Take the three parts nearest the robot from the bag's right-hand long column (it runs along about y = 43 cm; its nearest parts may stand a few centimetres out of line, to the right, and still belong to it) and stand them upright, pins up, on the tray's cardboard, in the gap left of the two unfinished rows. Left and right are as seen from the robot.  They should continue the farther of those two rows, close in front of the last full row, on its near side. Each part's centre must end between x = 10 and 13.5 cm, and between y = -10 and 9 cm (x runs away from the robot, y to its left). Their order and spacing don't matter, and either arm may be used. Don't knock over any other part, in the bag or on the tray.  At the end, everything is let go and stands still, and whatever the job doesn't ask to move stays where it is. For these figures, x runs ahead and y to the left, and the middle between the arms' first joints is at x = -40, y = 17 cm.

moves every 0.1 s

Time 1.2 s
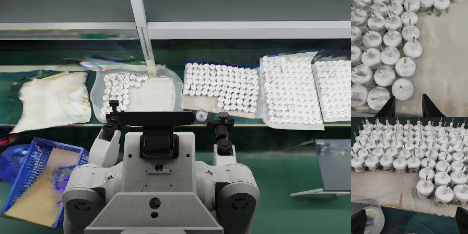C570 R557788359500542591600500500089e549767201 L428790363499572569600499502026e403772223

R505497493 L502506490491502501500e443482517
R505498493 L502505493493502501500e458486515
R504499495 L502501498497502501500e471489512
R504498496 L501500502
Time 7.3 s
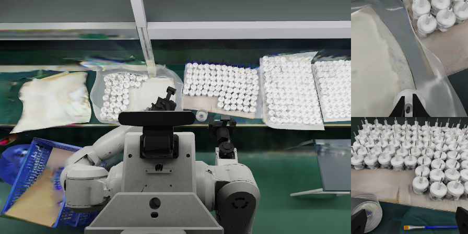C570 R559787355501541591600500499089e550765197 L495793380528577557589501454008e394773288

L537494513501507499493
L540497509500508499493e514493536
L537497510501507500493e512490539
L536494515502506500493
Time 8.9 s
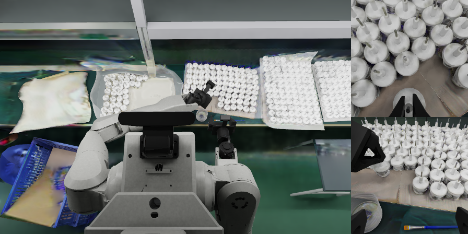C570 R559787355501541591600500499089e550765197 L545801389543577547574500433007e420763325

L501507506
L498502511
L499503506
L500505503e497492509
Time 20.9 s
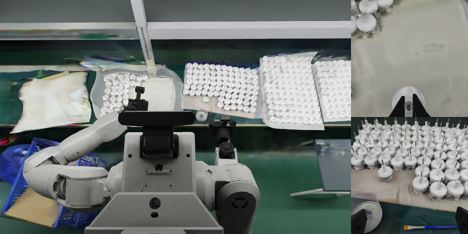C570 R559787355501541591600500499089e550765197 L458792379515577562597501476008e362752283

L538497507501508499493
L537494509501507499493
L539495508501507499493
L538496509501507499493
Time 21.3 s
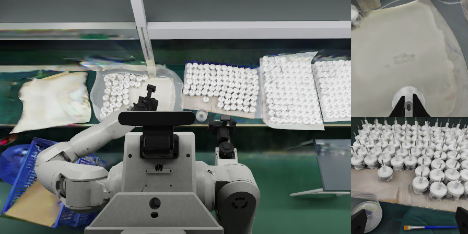C570 R559787355501541591600500499089e550765197 L472792381521577560594501466008e370757289

L539497507500508499493
L538496508501507500493
L538495509501507500493
L539496508501507499493
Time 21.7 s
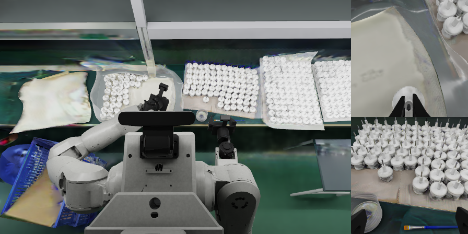C570 R559787355501541591600500499089e550765197 L487792383527577558590501457008e380761297

L539496508501508499493
L537496508501507499493e518497530
L537495509501507499493e518494532
L537493512501507499493
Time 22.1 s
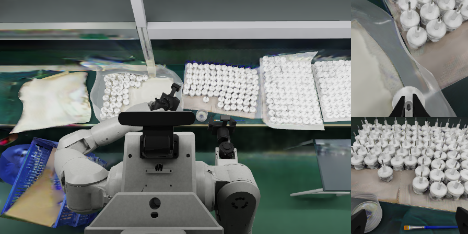C570 R559787355501541591600500499089e550765197 L501794384533578554585501447008e387762306

L536493512501507500493
L538494509501507500493
L540496506501508499493e520490532
L538497507501508499493e518486534
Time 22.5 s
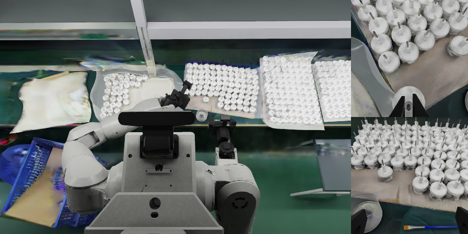C570 R559787355501541591600500499089e550765197 L516794386539578550578501438008e397762315

L537496511501507499493
L535496515502504499493
L532505510e523492523
L526512503e517491520
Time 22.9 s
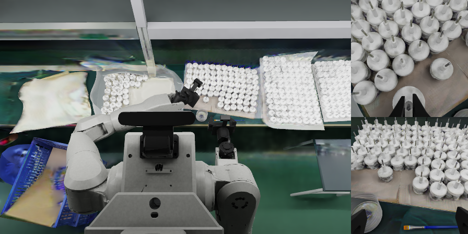C570 R559787355501541591600500499089e550765197 L529796389542577548575501434008e405759324

L517512504
L508507509
L503509506
L501509503e500493508
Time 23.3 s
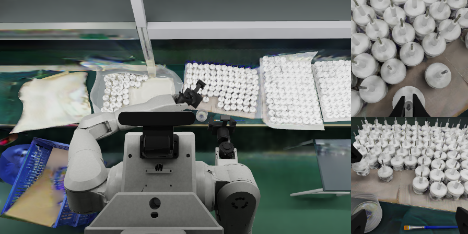C570 R559787355501541591600500499089e550765197 L532801391542577549575501434008e408758327

L501509501e499491509
L501504503
L500501506
L500503504
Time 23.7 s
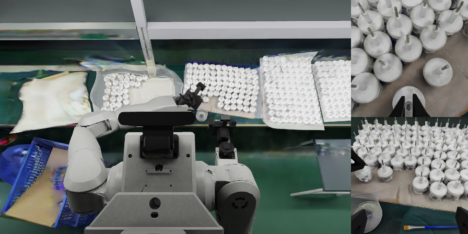C570 R559787355501541591600500499089e550765197 L532804390542577548575501434008e407756329

L500505503
L501504502e500494507
L501502501e500494507
L501498502
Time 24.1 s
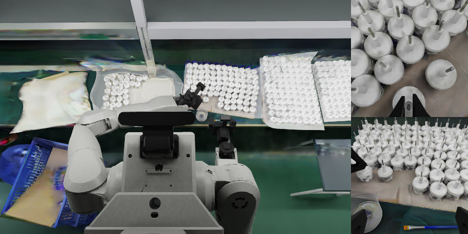C570 R559787355501541591600500499089e550765197 L533805391542576549575502434008e407755330

L500498502
L500498502
hold
L500499501500500500520
L500500500499500500520
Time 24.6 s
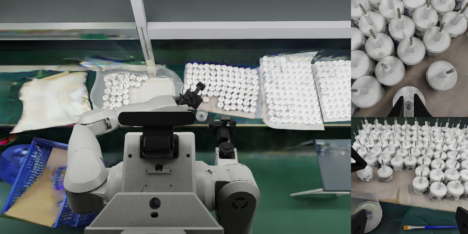C570 R559787355501541591600500499089e550765197 L533805391542577549575501434017e407755330

L500500500500500500516
hold
hold
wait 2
L497489497
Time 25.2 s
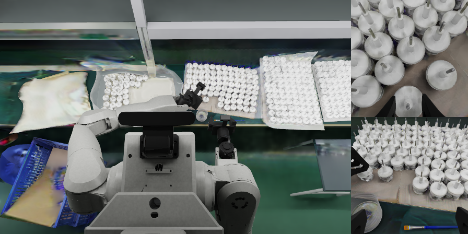C570 R559787355501541591600500499089e550765197 L533805391542577549575501434026e407755330

L494479493
L488472490
L480471492
L469482495500497501500
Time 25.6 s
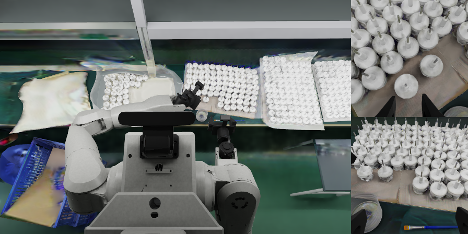C570 R559787355501541591600500499089e550765197 L529795387543576549575500434026e401753329

L463491496500495501500e468491492
L461497496499495501500e467491490
L459499497499493500500
L458501497500491500500
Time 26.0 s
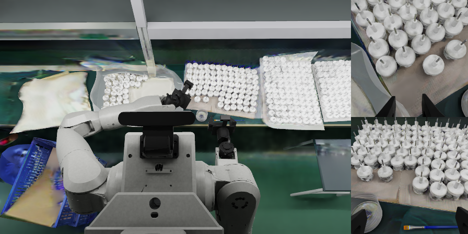C570 R559787355501541591600500499089e550765197 L514792387538576552580501440026e390750325

L461502495500492500500
L461504494499492500500
L460503495499491500500
L460502496499491501500
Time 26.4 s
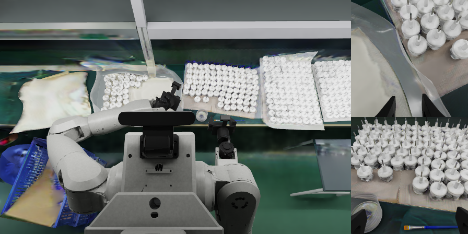C570 R559787355501541591600500499089e550765197 L499792385532576556587501450026e380749318

L461502495499492501500
L461502495499492500500e477500473
L460502495500491500500e477500471
L459506492499491500500
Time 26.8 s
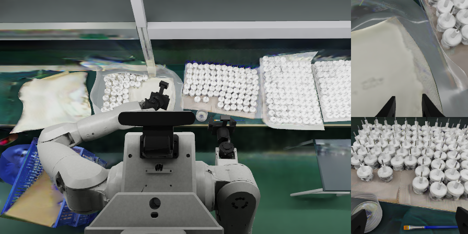C570 R559787355501541591600500499089e550765197 L484791385525575560592500461026e371747309

L461506491498492500500
L461503493499492501500
L459500497500491501500
L460501496500491500500e480493474
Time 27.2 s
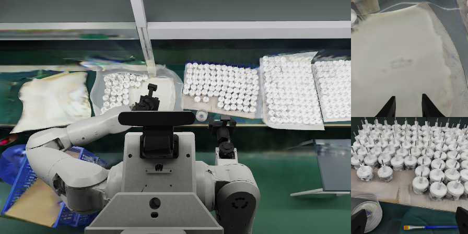C570 R559787355501541591600500499089e550765197 L470791383519576562596500471026e363743302

L460502495499491500500e481493473
L461506491498492501500
L461506490498492501500
L460503493499492501500
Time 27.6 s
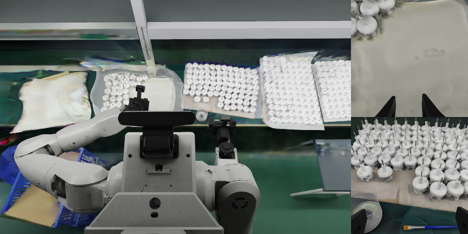C570 R559787355501541591600500499089e550765197 L455792381512577563598500482026e355739293

L459501496500491501500
L461501495500491500500
L476502495499495500500e490492485
L479503496499496501500e492494486
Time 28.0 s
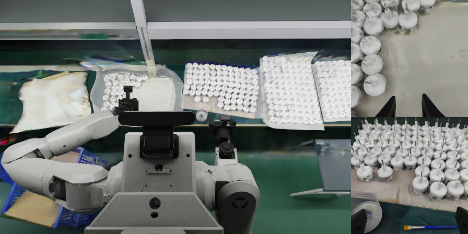C570 R559787355501541591600500499089e550765197 L442791381504576565600501493026e349733287

L479504496499496500500
L479503496499496500500
L482503496499496501500
L487503500
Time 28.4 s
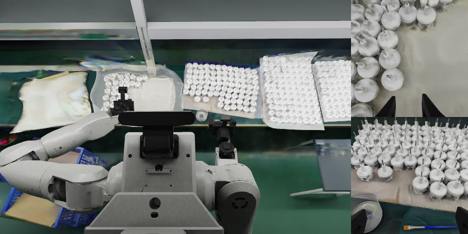C570 R559787355501541591600500499089e550765197 L435793380501576564600501497026e347731284

L490503501
L490504501
L489504501500498500500
L490503502
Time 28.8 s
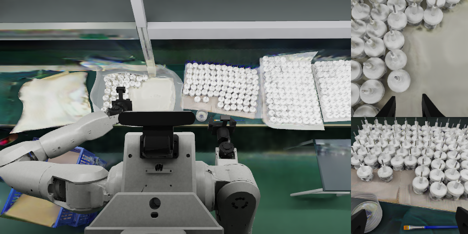C570 R559787355501541591600500499089e550765197 L432793380501576565600501498026e346729283

L491503501
L492503501
L492503501
L495502500
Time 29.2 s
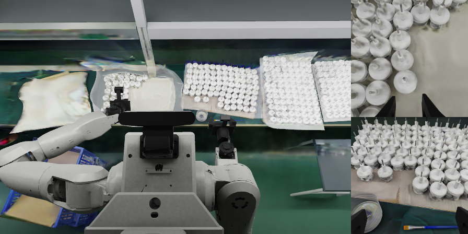C570 R559787355501541591600500499089e550765197 L430794381500576564600501499026e345728283

L498501499
hold
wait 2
L499507508500499500508
L499513516500499500508
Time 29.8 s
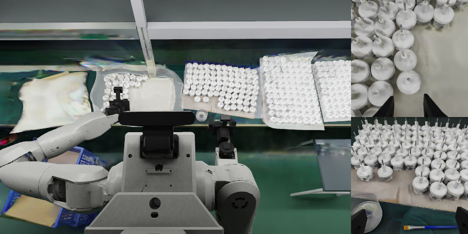C570 R559787355501541591600500499089e550765197 L428796382499577564600501500031e345729283

L499518517500499500505
L504518513
L503514510
L503512507
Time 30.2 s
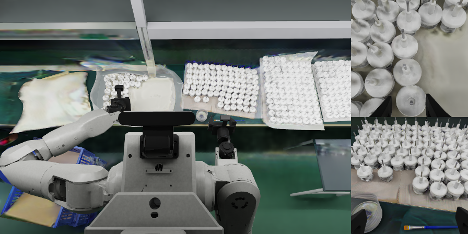C570 R559787355501541591600500499089e550765197 L428803387499577564600500501033e348733285

L501507504500500501484
L502503502500500500484
L502501501500500500474
L501500500500500500484
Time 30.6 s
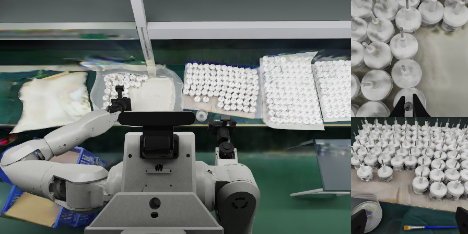C570 R559787355501541591600500499089e550765197 L428804388499577564600500501008e349734285

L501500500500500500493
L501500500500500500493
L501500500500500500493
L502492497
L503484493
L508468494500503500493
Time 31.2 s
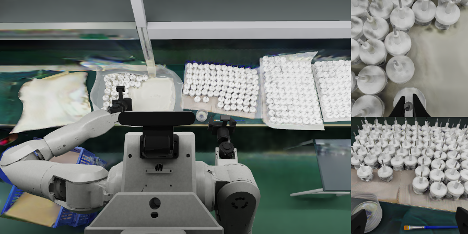C570 R559787355501541591600500499089e550765197 L431801385501577564600499500008e349733285

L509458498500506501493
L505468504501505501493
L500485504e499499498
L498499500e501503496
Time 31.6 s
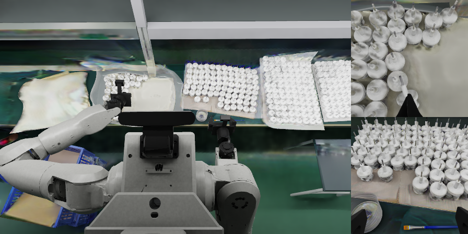C570 R559787355501541591600500499089e550765197 L432789388503575566600500495000e347730286

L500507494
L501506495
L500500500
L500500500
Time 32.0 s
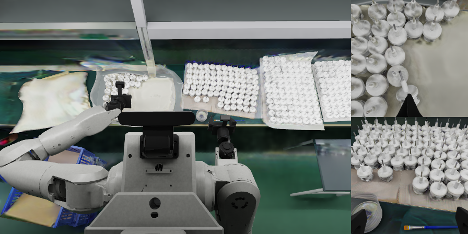C570 R559787355501541591600500499089e550765197 L432790386503576565600501495000e347730285

hold
hold
L500504500493497497540
L499509501486494495540
L498508503486494496535
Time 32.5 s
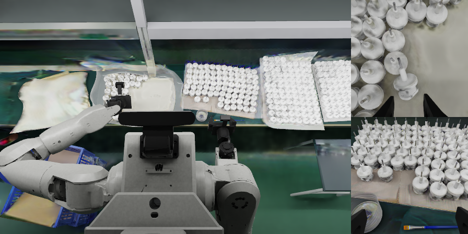C570 R559787355501541591600500499089e550765197 L432795384503585553600496500034e348731286

L499503506490495497515
L500503504491496496500
L500505502491496496500
L498506502489495496500e496476526
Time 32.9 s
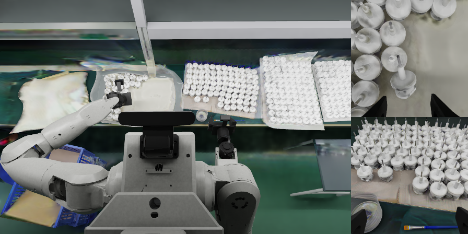C570 R559787355501541591600500499089e550765197 L433797384506591541599491506043e350732291

L497503506488494496500e495470532
L494499509490494497500e495470529
L493499511488493496500e497471530
L493500510486492496500e499472530
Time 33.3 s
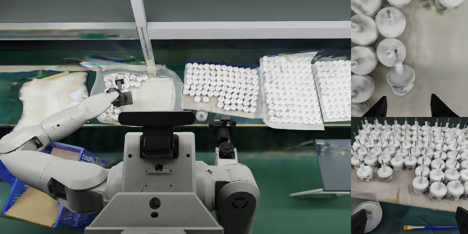C570 R559787355501541591600500499089e550765197 L433800384508595530599488512043e349725298

L494501509487492496500e500475527
L494500509488492496500e501478524
L496497510492494497500e501485517
L497495510497497499500e501491510
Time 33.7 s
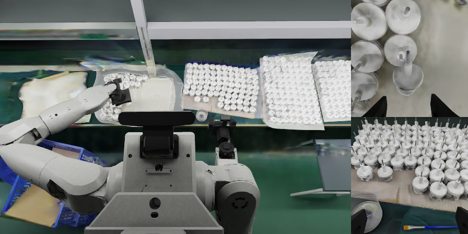C570 R559787355501541591600500499089e550765197 L431801385510598518597486521043e349719304

L499495508
L500498502
L500500500
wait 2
L500508500
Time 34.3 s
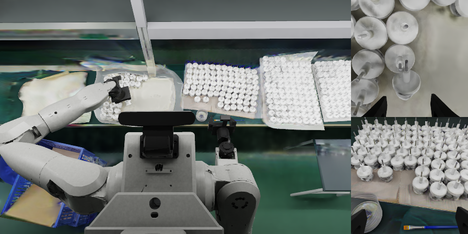C570 R559787355501541591600500499089e550765197 L431800387510598519597486521043e349719306

L500515501
L501519500
L501519500499501499500
L502514501
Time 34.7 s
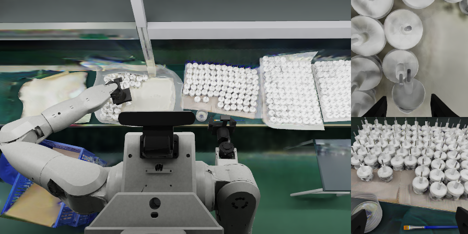C570 R559787355501541591600500499089e550765197 L431806388510598518597487521043e350721306

L501512502
L502509501
L502508500
L502505499500500500460e501497504
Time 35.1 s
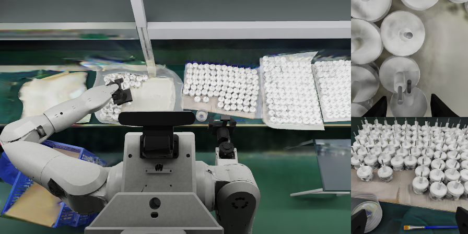C570 R559787355501541591600500499089e550765197 L431809388510598518597487521038e351722307

L501502500500500500460e500496503
L500500500500500500468
L500500500500500500468
L499500500500500500468
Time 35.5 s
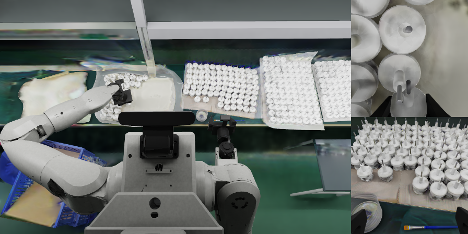C570 R559787355501541591600500499089e550765197 L431810387509598518597487520032e351721308

hold
L501496497
L503492495
L508480496
L511469500
L508477503
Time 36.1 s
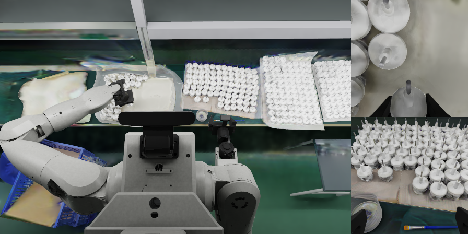C570 R559787355501541591600500499089e550765197 L435804385510598516597487519032e351720308

L503488505
L499498502
hold
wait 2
L503499502505502500490
